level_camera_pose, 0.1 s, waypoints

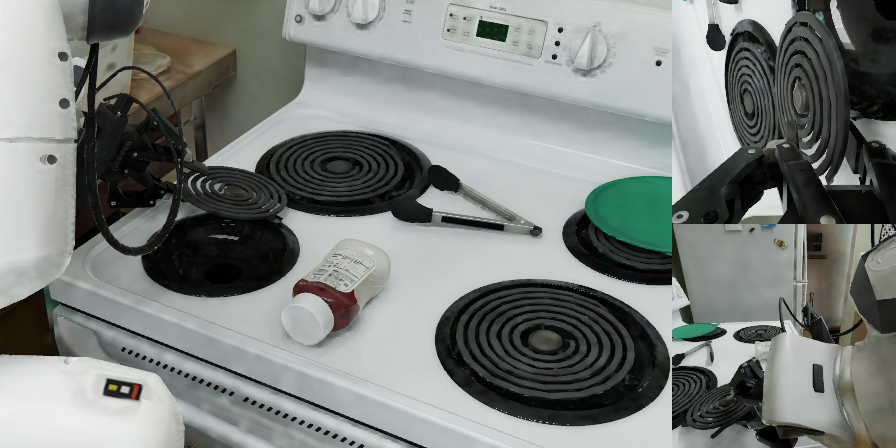R -185 640 1127, 80 53 28, -50 85 -18, 36. Camera 687, 0 53 85, 100 0 0
R454660532580553528450585482036

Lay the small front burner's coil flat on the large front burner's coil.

R454660532580553528450585483000
